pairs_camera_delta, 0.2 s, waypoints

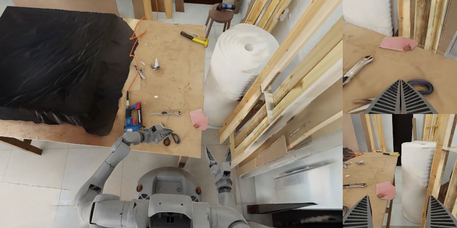R 260 194 1122, 3 -69 72, 100 6 1, 119. L -4 116 1293, 69 -6 72, 45 82 -36, 0. Camera 1276, 2 -41 -91

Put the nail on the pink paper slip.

L: position x=+46 y=-27 z=+8 rotation rx=+0.2 ry=-0.1 rz=-0.3
